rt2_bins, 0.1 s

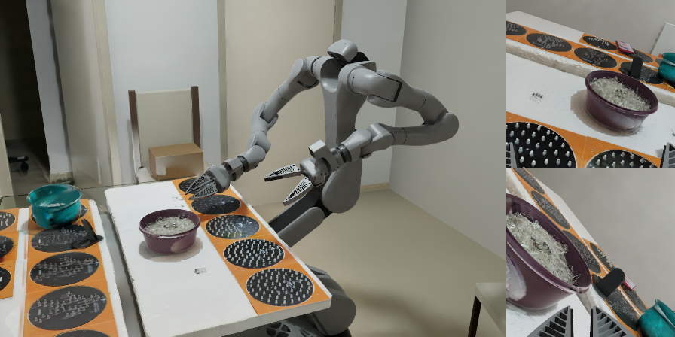R 599 48 138, 88 44 -17, 42 -56 72, 15. L 364 264 204, 93 0 -37, 12 -95 29, 119. Camera 977 1675 840, -33 -88 -34, -94 35 0

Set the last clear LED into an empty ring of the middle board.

0 140 123 123 154 139 100 222 128 128 128 128 128 128 2
